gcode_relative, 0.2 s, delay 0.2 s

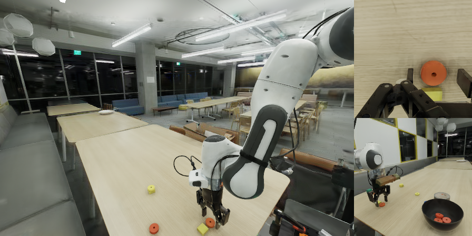R 399 155 18, -1 0 -100, -99 11 1, 60. Camera 168 558 547, 70 -68 -24, -70 -72 -1

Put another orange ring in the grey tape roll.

G91 G1 X-0.1 Y-0.2 Z-0.4 A0.0 B0.0 C0.0 S59.8
